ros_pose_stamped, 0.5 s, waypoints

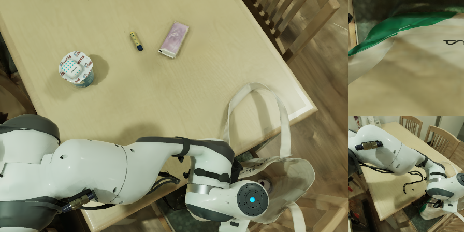R 658 -365 -73, 1 6 -100, 100 6 2, 31. Camera 486 -347 1032, 14 25 -96, 88 -47 0
pose: {position: {x: 0.6583, y: -0.3652, z: -0.0732}, orientation: {x: -0.687, y: -0.727, z: -0.025, w: 0.015}}
gripper: {position: 0.0312}

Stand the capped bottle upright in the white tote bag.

pose: {position: {x: 0.6568, y: -0.3638, z: -0.0741}, orientation: {x: -0.695, y: -0.719, z: -0.018, w: 0.008}}
gripper: {position: 0.0000}
